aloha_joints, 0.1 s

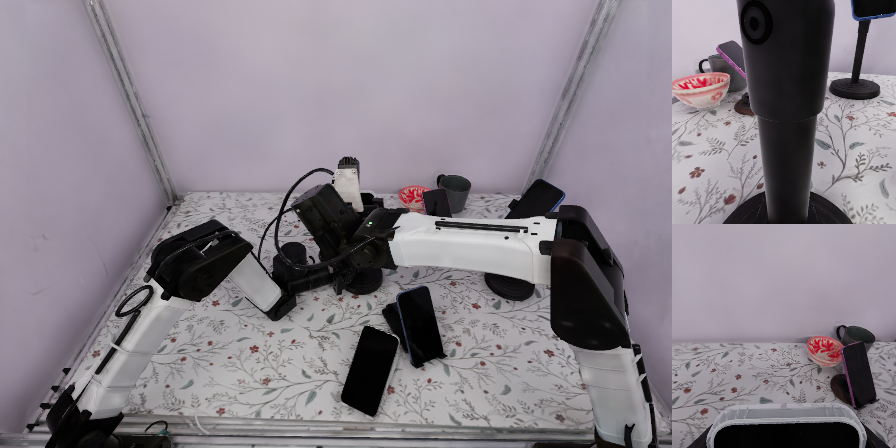R joints 62 121 102 -19 67 28, 383 -19 253, 96 -18 -22, -15 -98 12, 76. L joints -39 147 73 71 26 3, 411 -37 57, 41 -91 -2, -91 -41 -4, 17. Camera -174 4 668, 76 3 -64, 2 -100 -2
[-0.685, 2.558, 1.282, 1.235, 0.458, 0.047, 0.18, 1.076, 2.114, 1.786, -0.328, 1.173, 0.495, 0.80]

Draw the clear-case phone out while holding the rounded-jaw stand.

[-0.687, 2.554, 1.275, 1.236, 0.442, 0.040, 0.00, 1.060, 2.035, 1.633, -0.122, 1.092, 0.379, 0.64]
